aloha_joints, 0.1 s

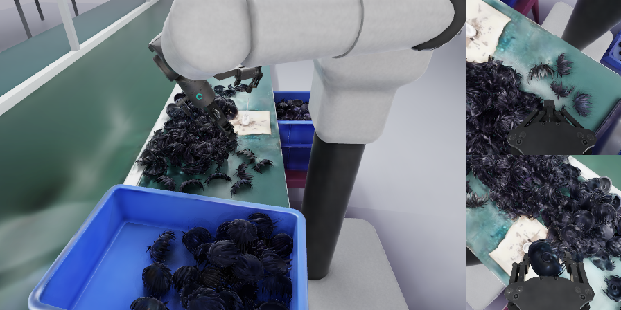R joints -63 44 45 -132 23 35 46, 251 -303 116, 46 41 -79, 68 -74 1, 57. L joints -91 25 113 -95 -30 -2 -67, 272 4 105, -41 -25 -88, -53 85 1, 0. Camera 229 689 537, 5 -81 -58, -100 -5 0
[-1.589, 0.438, 1.966, -1.651, -0.532, -0.029, -1.161, 0.00, -1.098, 0.775, 0.780, -2.311, 0.404, 0.602, 0.805, 0.78]

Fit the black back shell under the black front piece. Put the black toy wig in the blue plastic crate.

[-1.584, 0.457, 1.965, -1.686, -0.545, 0.038, -1.118, 0.55, -1.098, 0.775, 0.780, -2.311, 0.404, 0.602, 0.805, 0.69]
